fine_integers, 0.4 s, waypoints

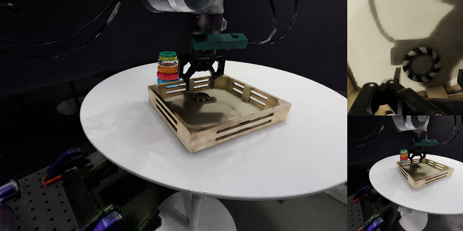R 600 25 39, -1 1 -100, -87 50 1, 81. Camera 177 -329 267, 56 64 -52, 75 -66 -1
60029,2451,3876,15743,-27159,-173,8099

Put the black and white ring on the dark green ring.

60612,2206,1276,15706,-27167,-92,8119
